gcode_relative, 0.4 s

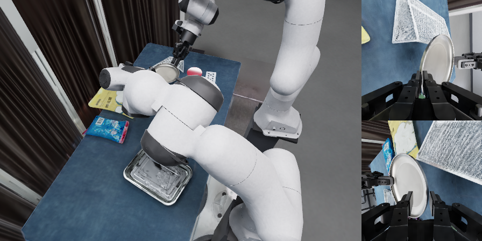R 512 -328 146, 24 73 -65, -18 -62 -76, 26. L 557 -187 139, -22 -73 -65, -23 -60 76, 4. Camera 170 524 965, 20 -53 -82, -94 -35 0

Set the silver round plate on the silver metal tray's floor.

T1 G91 G1 X-3.2 Y0.3 Z12.6 A-5.5 B-1.4 C7.1 S26.4
T2 G91 G1 X-13.4 Y55.7 Z-0.2 A2.4 B-1.5 C-5.7 S0.0
